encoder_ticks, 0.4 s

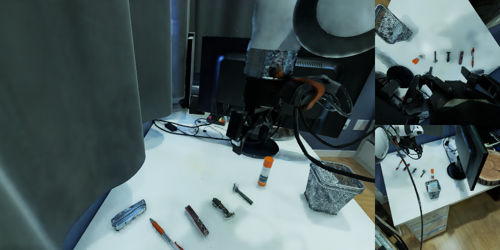R joints 25 33 8 -94 -5 126 21, 582 361 206, 0 0 -100, -26 96 0, 87. Camera 298 627 448, 83 -31 -47, -33 -94 4
2336,2419,2135,979,1989,3485,2282,87

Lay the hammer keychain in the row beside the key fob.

done
